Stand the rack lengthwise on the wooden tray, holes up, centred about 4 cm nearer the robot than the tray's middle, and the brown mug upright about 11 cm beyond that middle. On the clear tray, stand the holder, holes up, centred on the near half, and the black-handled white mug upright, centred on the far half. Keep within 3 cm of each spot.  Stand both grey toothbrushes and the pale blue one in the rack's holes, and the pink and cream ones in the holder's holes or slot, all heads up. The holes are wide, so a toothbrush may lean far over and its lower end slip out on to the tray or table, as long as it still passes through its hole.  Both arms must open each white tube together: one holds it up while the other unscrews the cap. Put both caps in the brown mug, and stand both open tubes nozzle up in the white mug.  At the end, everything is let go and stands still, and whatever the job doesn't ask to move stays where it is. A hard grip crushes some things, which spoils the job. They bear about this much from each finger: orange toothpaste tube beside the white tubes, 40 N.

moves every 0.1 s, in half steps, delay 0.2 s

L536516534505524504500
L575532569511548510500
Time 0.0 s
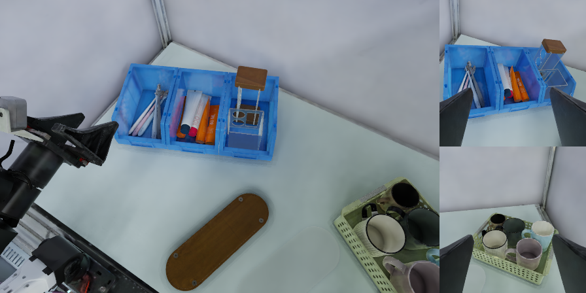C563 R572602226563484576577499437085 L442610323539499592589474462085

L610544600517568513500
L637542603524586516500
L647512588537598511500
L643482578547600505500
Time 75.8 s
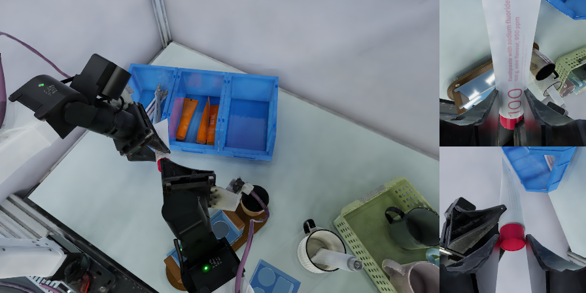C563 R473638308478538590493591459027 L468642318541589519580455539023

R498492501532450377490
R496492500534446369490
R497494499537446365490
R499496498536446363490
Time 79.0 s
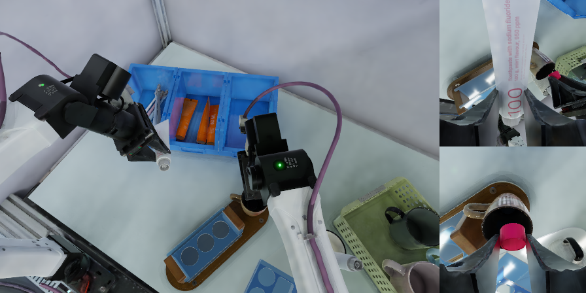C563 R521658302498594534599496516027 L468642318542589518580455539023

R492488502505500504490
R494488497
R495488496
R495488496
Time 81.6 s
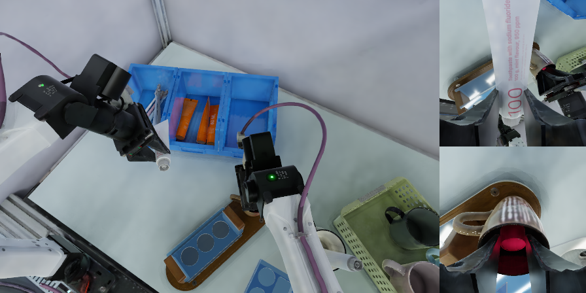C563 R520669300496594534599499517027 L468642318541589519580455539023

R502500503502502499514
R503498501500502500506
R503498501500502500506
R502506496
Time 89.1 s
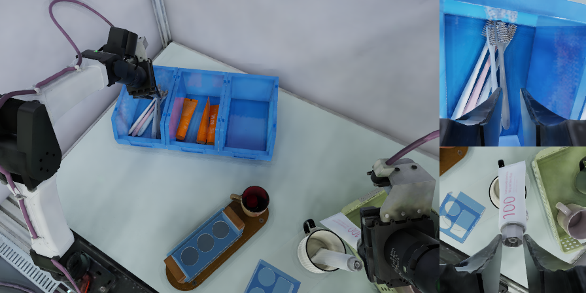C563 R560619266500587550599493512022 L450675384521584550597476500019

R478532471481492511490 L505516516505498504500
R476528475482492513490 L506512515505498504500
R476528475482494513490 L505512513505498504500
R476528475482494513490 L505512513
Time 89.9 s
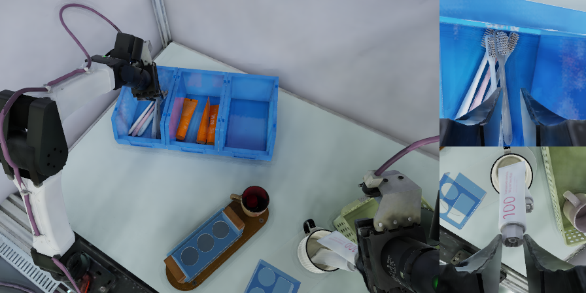C563 R559625262496591540598497517022 L450680386519584551598478499019

R498496501
R501496502
R501496502
R501496502
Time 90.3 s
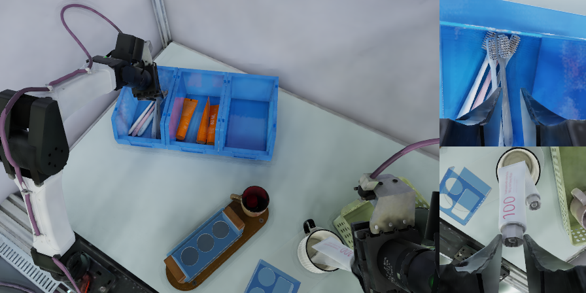C563 R558626261493592538598500518022 L450680386518583552598479500019

R501496502
R501496502
R502496503
R502496503
R504496502
R503496501
R501496502
R501496502
R501496502
R503496501
R501496502
R504504507499492498490 L501508502497500499494
R508512509495484496490 L501520502496500500494
R510522513491476496490 L501530502494500501495
R508534514486472496490 L500536500492500502500
R506548510482470497490 L500532500492500502500
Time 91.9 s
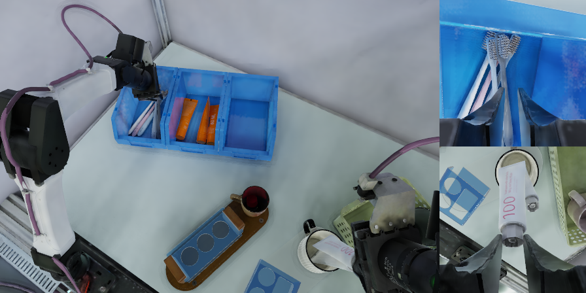C563 R558626262493592538598498521022 L450681386518584551598479500013

R504552507482470497490 L500524500494500501500
R501558506483472498490 L498520501
R500568504483472498490 L499518498496500500500
R500580507481472499490 L499516498496498500500
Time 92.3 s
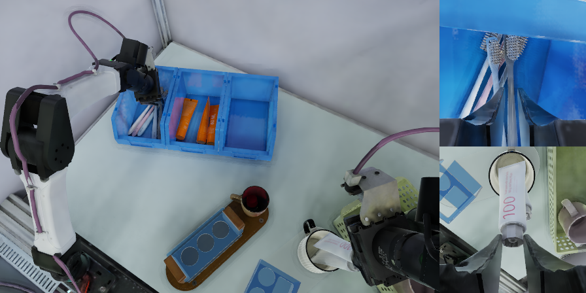C563 R560630265492594533594497534022 L450686386517586548598480501013

R500584512483472498490 L499518498496500500500
R499580514485474497490 L499516498
R496576514487478498490 L500512500
R498566508490484499490 L498508501
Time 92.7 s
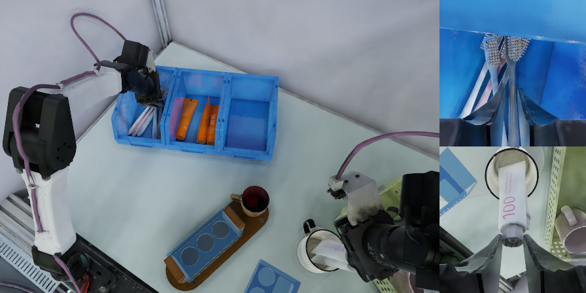C563 R561639266490596525590498544022 L450688385517587547598480501013

R499560503493490500490 L498508501
R499546498493494500490 L498508501
R498534497493496500490 L498508501
R496524493493496500490 L500508500
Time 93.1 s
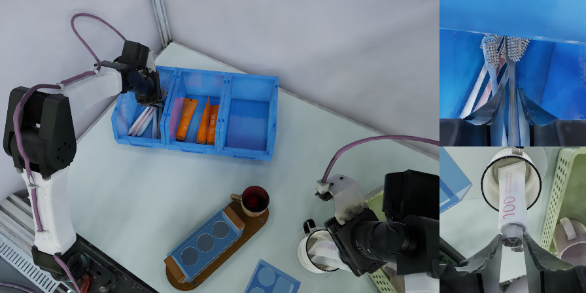C563 R560647267489597523586498550022 L450688385517587547598480501013

R498522492493498500490 L499506498
R498522492493498500490 L499506498
R498520492493498500490 L496504498
R498518492493498500490 L499504498
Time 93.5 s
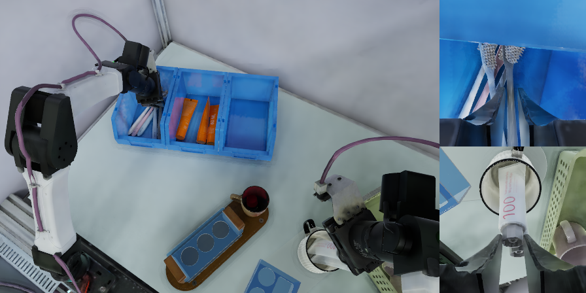C563 R560648268488597523586498551022 L451689386518587546598480500012

R499512491493498500490 L499502498
R502510492493500500490
R502508492
R501506490
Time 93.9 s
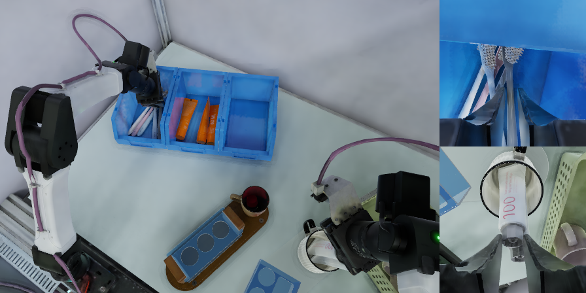C563 R560649268488597522585499552022 L451689386518587546598479500012

R501502490
R499500491
R500500493
R501500495
R501500495
R500500496
R500500496
R500500496
R500500496
hold
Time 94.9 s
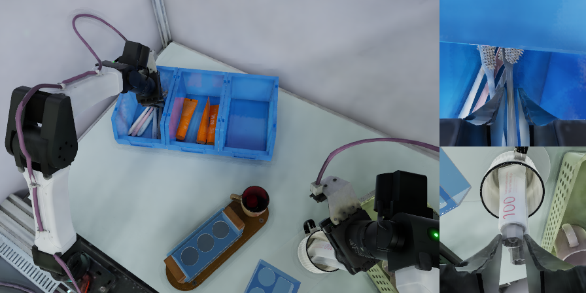C563 R560650268488597521585500552022 L451689386518587546598479500012

hold
hold
R500498500500500500519 L499502498499498503488
R500498500501500502519 L499502498499498503488
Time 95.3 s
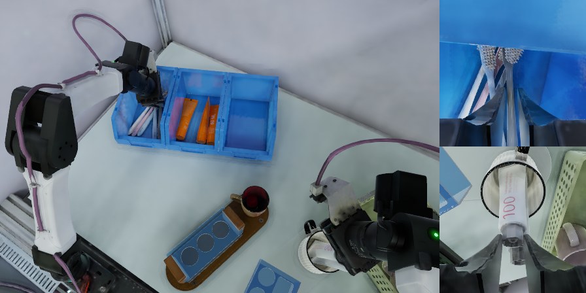C563 R560650267488597520585500552022 L451689386518587546598479500012

R500498500503500501518 L500500500501500502492
R500498507 L498500501500500500493
R497498511505500501500 L498500501500500500493
R499498510
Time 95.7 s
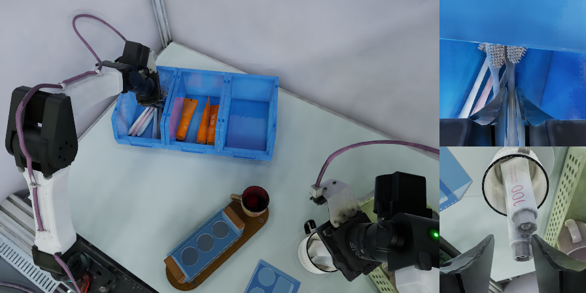C563 R560651266489598518585501552040 L450689385517587546598480501008

R498496508
R500474507512500505500 L498484492504500500493
R502452503519498509500 L494466482508500498493
R499432503524498514500 L489436481516502495493
R498412501531500517500 L486404480521502492493
R482406508532500518500 L489366493532504491493
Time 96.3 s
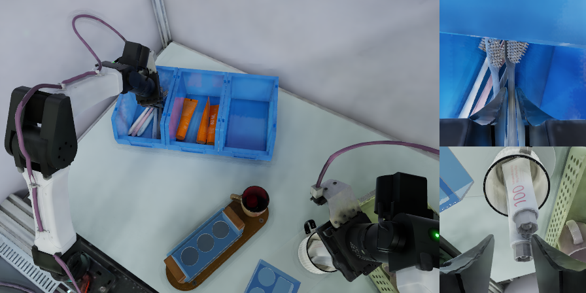C563 R560650266487597519586501552040 L450689384517587546598480501008

R463414512532500523500 L493334509540506488493
R437428528528504528500 L494314494545526490493
R419440540526508533500 L495308475547546493493
R404442554526512536522 L508326442550564498493
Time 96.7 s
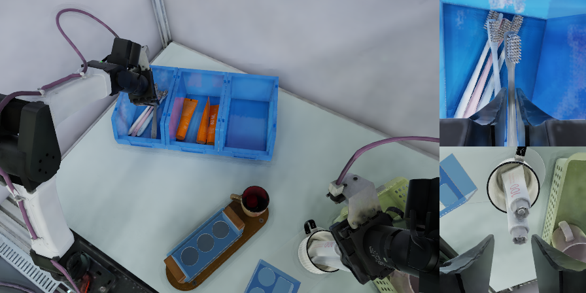C563 R560639267481593532586500551040 L448676381519583553598479499008

R394440565529512538522 L525342420551574500493
R392434573532516539516 L554374399557580499493
R396430575535518540500 L578394392567584495493
R396428575535518540500 L602412385574586491493
